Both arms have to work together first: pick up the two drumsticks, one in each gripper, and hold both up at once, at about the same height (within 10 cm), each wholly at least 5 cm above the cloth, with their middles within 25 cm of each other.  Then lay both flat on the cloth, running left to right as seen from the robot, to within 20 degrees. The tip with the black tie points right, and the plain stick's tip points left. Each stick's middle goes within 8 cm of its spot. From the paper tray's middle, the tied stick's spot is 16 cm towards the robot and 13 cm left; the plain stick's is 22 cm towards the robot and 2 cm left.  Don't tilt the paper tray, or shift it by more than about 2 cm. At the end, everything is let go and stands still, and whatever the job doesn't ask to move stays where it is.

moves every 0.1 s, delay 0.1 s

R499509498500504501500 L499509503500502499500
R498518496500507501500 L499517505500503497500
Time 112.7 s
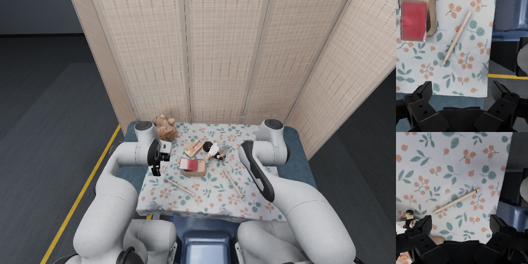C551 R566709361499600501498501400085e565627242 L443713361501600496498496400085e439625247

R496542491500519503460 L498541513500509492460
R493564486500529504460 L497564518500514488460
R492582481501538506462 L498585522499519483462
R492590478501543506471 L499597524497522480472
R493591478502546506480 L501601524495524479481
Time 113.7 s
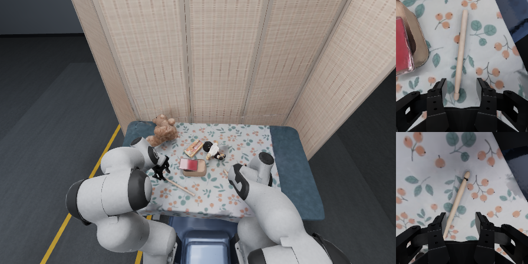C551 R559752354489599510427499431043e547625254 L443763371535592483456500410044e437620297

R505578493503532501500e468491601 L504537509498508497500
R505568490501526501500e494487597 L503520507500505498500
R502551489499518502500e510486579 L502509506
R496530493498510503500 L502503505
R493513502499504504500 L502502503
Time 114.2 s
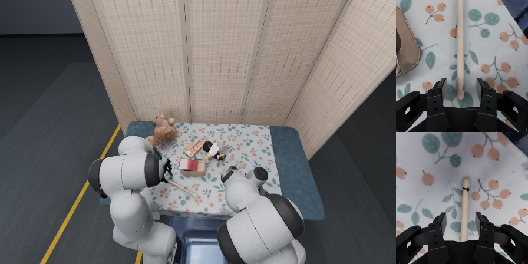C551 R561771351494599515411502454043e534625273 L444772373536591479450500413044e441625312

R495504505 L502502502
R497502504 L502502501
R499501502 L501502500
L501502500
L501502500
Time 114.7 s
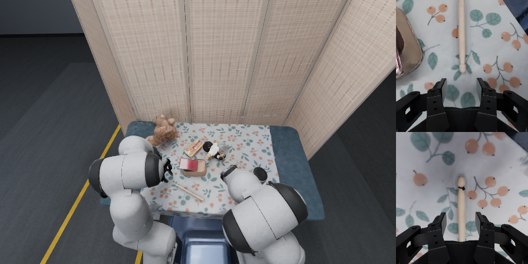C551 R560772352492599515410500456043e538623279 L444772373537591480450501413044e441625312

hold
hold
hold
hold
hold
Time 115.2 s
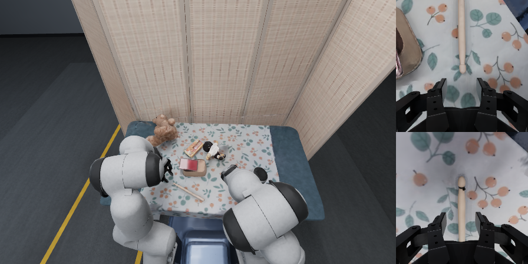C551 R560772352492599515410500455043e538623280 L445773373537591479450501414044e441625312

R498501504498500499500 L506500497
R495503508496500497500 L512500493
R491506515492500495500 L527501484
R488508520488501494500 L539502475500498501500
R488512519488501494500 L542507471
R489515516488502494500 L539509471
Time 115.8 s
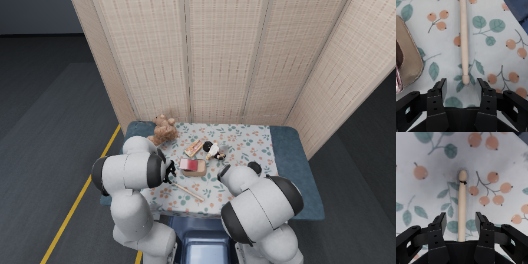C551 R557774358499600506412502453043e537624287 L455776369536591479449501414044e443625312

R493518508490503496500e484511530 L527510477
R497519503491503497500e480513524 L516511483
R501519498493502497500 L509511488
R504520495494502497500 L505513491
R505520493495502497500 L504514492
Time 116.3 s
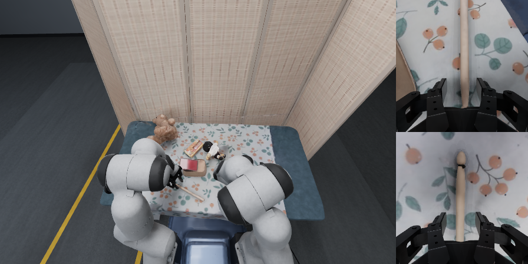C551 R554779361499600501411499454043e535626296 L462779364537591480451501413044e446625313

R507520493496501497500 L504515493
R508515494497501496500 L503511494
R509511495497500496500 L501506496
R508507496498500496500 L500502498
R507506496498500497500
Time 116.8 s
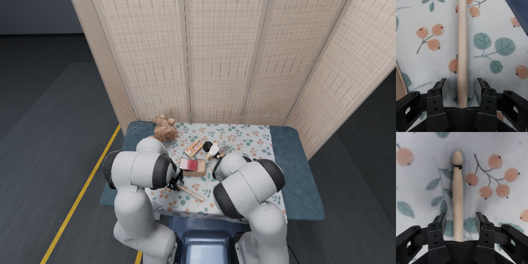C551 R554783361499600499411499455043e532629300 L463783362536591480451500413044e448627316

R507505496498500497500
R508505496498500497500
R507504496498500497460 L501499499500500500460
R505504497498500498460e486507499 L501499499500500500460
R502503497498500499460 L501499499500500500460
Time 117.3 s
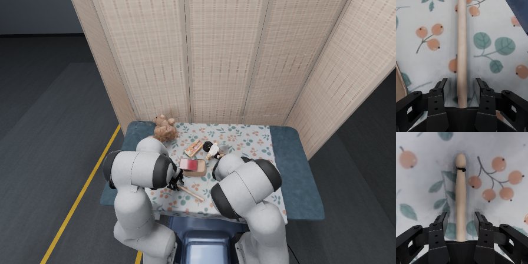C551 R556784360502600498411500455027e530630300 L463783362536591480451500413026e448627316

R500501499499500500468 L501499499500500500469
R498500500500500500477 L500499499500500500479
R497497499500500500485 L500499499500500500485
R497497498500500500485 L500499499500500500485
R496497498500500500485 L500499499500500500485
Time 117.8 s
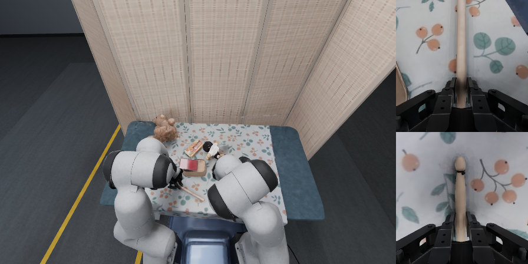C551 R556784360502600498411501455014e528630300 L463783362536591480451500413015e448627316

R497497498
R498497498
R499497498
R499498498
R499489497 L500490499
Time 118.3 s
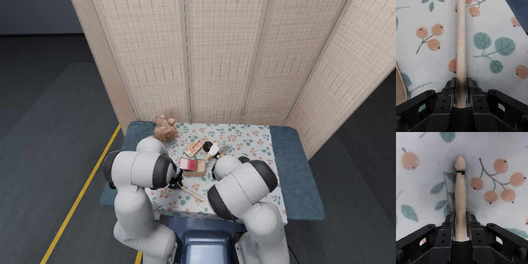C551 R556784360502600498411501454014e529630298 L463783362536591480451500413015e447626314

R499481497 L500482499
R497461495 L497460498500499500490
R492445493499500502490 L494440496499497500490
R479434488499493503490e488502401 L488437492499489499490
R470425486499486502490e479515387 L484441489499480498490
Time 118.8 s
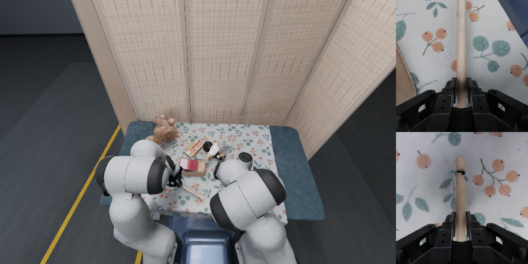C551 R554770361500600497412499453014e529629281 L461771364536592483455501411015e443622303

R453428487500478499490e476523386 L478454483499475498490
R440434488502473497490e480528393 L474465480498472498490
R432451487503470496490 L471475479498472498490
R435470486502470495490 L470481480498471499490
R439483486500471496490 L468486482499471499490
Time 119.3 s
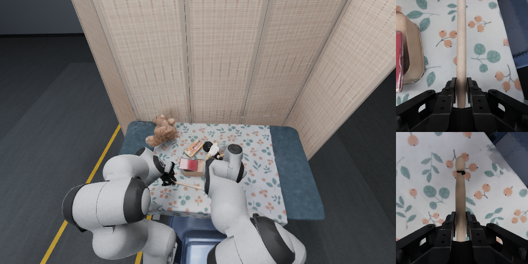C551 R528750358501600500432501427014e526632255 L452760360542591496487501401015e435619283

R440490488499471497490 L466490483499471500490
R437492490498471498490 L463492483499471500490
R434493490497471499490 L460494483499471501490
R433501491497473499490 L461495484500479501490
R433510491497475500490 L464495485500487501490
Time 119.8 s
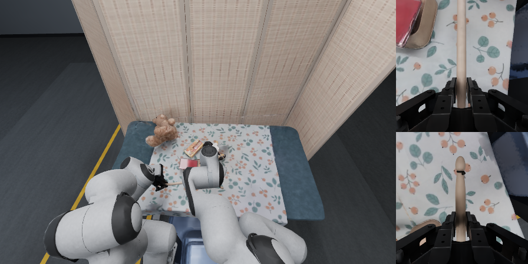C551 R501745354504600502461504408014e526635248 L439759355541591509519501402015e433619271

R451524494496481500490 L475496489500493500490
R468534499496487501490 L485497493499496500490
R487532505497493501490 L493497496
R497526508497496502490 L496498496
R499516508497497503490e503486533 L497498497
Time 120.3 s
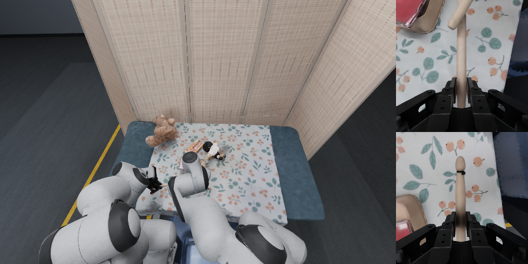C551 R491753352506600501473503404014e525634252 L435758354540591511523502403015e434620266

R499509507498498503490e505487527 L497498497e505500498
R498506505498498503490 L497498497
R498506504498498503490 L498498498
R499505504499498502490 L500498499
R500505505
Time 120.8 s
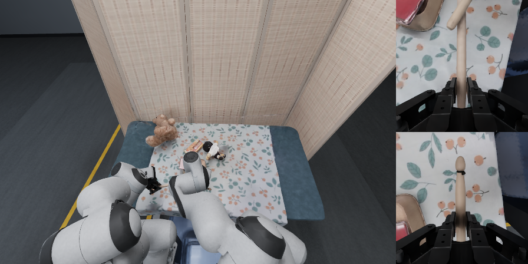C551 R491754352505600500473502404014e525632256 L434758353540591511524501403015e434620266

R500505504 L501499501
R500504502
R500503501
hold
hold
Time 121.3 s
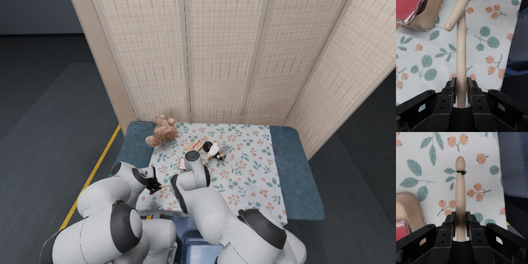C551 R491755353503600499475500403014e526631260 L434758353540591510524500403015e435620266

hold
hold
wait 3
L508505500500502500490
L515509498500504500490
L534522493501510500490
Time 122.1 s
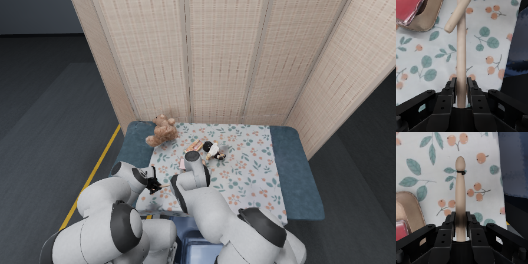C551 R490755353503600499475500403014e526631260 L435758353540591510523500403015e434620268

L550534488501514500490
L557548484500517501490
L554558481500519503490
L536561483499516505490
L518561487499512507490
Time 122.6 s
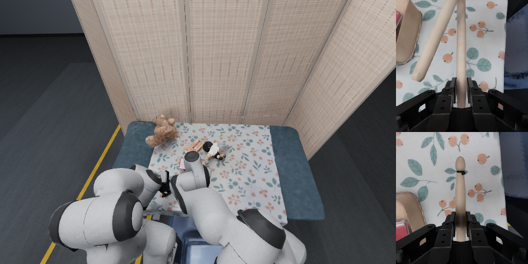C551 R491755354504600500475501403014e526631259 L458769348548588503504502400015e435619281

L500551494499507508490
L490542498499504508490
R499499498 L487529500499502507490
R498499498 L487520500499501506490
R498499498 L488513500500500506490
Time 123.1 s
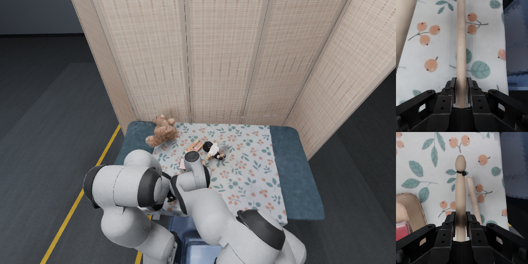C551 R491755354504600501475502403014e525631259 L461780346546589499498500400015e443621300

R498499498 L489510500500500505490
R498499498 L490508500501500505525
R498499498 L490508500501500505525
R498499498 L490507500500499505525
R499500498 L493505499500500503516
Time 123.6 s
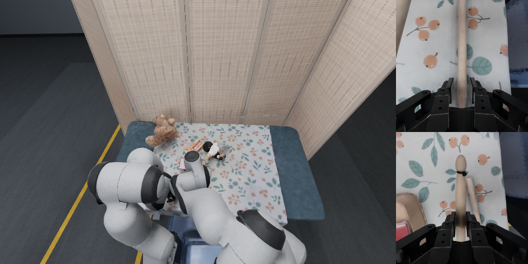C551 R491755353504600500475501403014e526631259 L459782347543590500498501400033e444622303

L496503498500500502507
L498501497
L500500498
L500499498
L500498498
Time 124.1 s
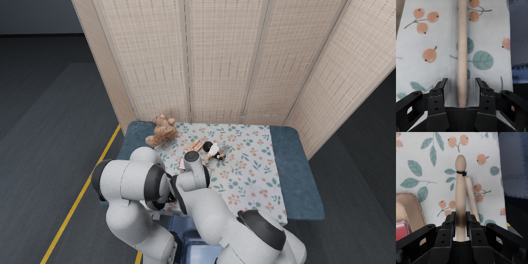C551 R491755353504600500475501403014e526631259 L458783347541591500498501400040e445622305

L500498498
L501498498
L501498498
L501498498
L501498498
L501498499
L501498500
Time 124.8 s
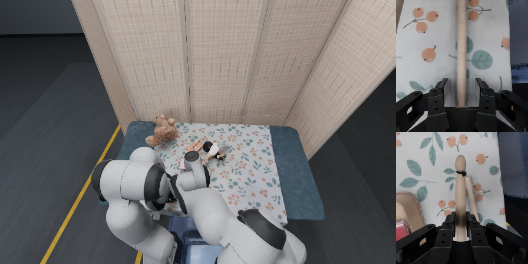C551 R491755353504600500475501403014e526631259 L458783347541591500498501400040e444622303

L498490500
L494483500
L481464501
L470448503
L455441509501497499500e462492403
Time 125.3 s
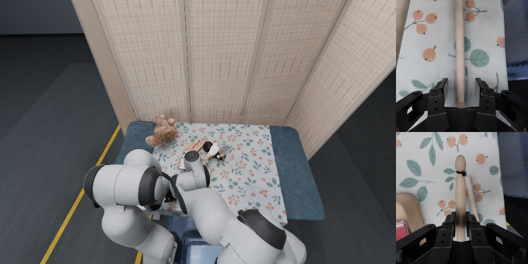C551 R491755353504600500475500403014e526631259 L454778347540592497495499400040e440620295

L445437513502496497500e473496407
R491500503500498500490 L435447517501496497500
R482500506 L430460519500496498500
R461507511500493500490 L427474523498497499500
R443514516500489500490 L425485526496498500500
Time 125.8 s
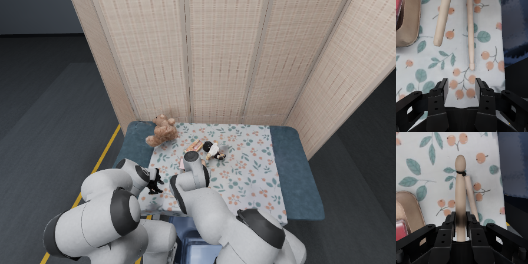C551 R488756353504600499476500403014e523632262 L432759355542591504498505400040e431619277

R439532518500485500490 L422492528495500500500
R443546519500484500490 L419497528494501501500
R458557516500485500490 L418500527493502501500
R471563515501487498490 L419501526493502501500
R484558513502491497490 L435503520493503501500
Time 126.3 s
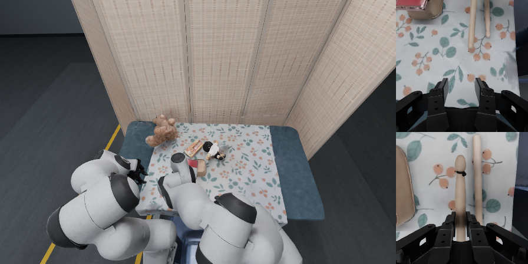C551 R469773357501600498494498400014e511639273 L404753367542591506500506400040e429620287

R489550511502494497490 L451505514493502500500
R492535510503496497490 L471507507494502499500
R492522509502497498490 L484508502495502499500
R492513507502498499490 L491507499496501499500
R493509506 L493506498496501498500
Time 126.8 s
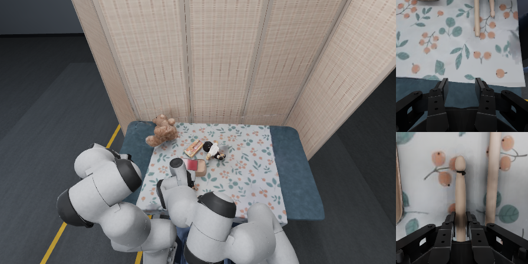C551 R469782359503600498498498400014e504646276 L395754371541591502498503400040e428621297

R494507505 L494504498497500498500
R494507505 L494504499497500498500
R494507505502499499525 L494504499
R494507505502499499525 L496503500
R495506504502499499525 L498502501
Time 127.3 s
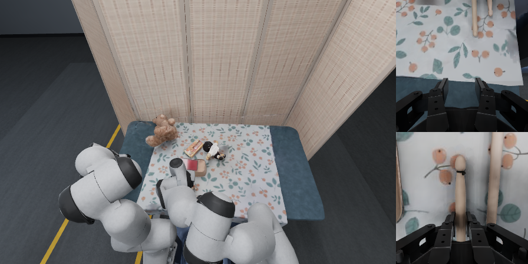C551 R468783359503600499498499400023e503647276 L394754370542591500498501400040e428621299

R497504503501500499517
R499502502501500499508
L502499500
L502499500
R500498499
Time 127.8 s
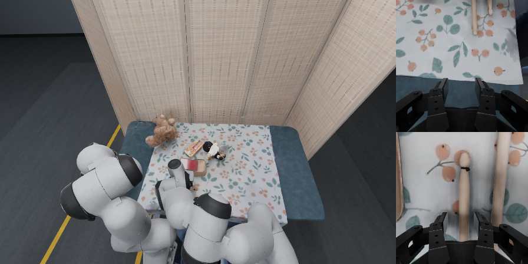C551 R467784360505600501499501400040e501650275 L394755370542591499498500400040e428622301

R500498499
R500498499
R500498499
R500498499
R500498499
R500498499
R500498499
R500498499
R500489499
R499481498
R499459498
